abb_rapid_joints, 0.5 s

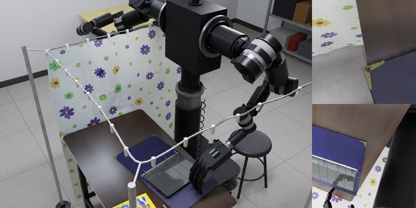R joints 126 -34 48 78 -88 135 151, 171 -556 351, -1 -2 -100, -66 75 -1, 117, tips -37 85 167, 69 210 227, 65 238 202, 64 257 169. L joints 125 94 72 104 110 26 83, 163 421 92, 9 -73 -68, -60 -59 55, 117, tips -31 -93 164, 57 -217 210, 49 -244 186, 45 -261 153. Camera 1128 1295 1386, -46 -68 -56, -83 56 0
T_ROB_R: MoveAbsJ [125.6,-33.5,48.5,78.2,-87.9,134.8,150.7], vmax, fine, tool0;
T_ROB_R: g_MoveTo 117.0;
T_ROB_R: Set_thumb [-37.1,84.6,166.9];
T_ROB_R: Set_index [68.7,210.4,226.9];
T_ROB_R: Set_middle [65.3,238.3,202.3];
T_ROB_R: Set_ring [64.0,256.9,169.4];
T_ROB_L: MoveAbsJ [124.8,93.6,72.2,103.7,110.4,26.0,82.7], vmax, fine, tool0;
T_ROB_L: g_MoveTo 117.1;
T_ROB_L: Set_thumb [-31.0,-92.8,163.5];
T_ROB_L: Set_index [57.0,-217.0,210.4];
T_ROB_L: Set_middle [48.9,-243.8,185.9];
T_ROB_L: Set_ring [44.9,-261.3,153.4];

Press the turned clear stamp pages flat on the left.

T_ROB_R: Set_thumb [-37.3,84.5,166.9];
T_ROB_R: Set_index [67.9,210.2,226.8];
T_ROB_R: Set_middle [66.0,238.5,202.4];
T_ROB_R: Set_ring [63.4,256.7,169.4];
T_ROB_L: MoveAbsJ [123.1,92.2,74.7,98.5,105.1,22.5,88.2], vmax, fine, tool0;
T_ROB_L: g_MoveTo 117.0;
T_ROB_L: Set_thumb [-31.1,-93.0,163.1];
T_ROB_L: Set_index [57.3,-217.0,210.4];
T_ROB_L: Set_middle [48.5,-243.4,185.7];
T_ROB_L: Set_ring [44.2,-260.9,153.3];
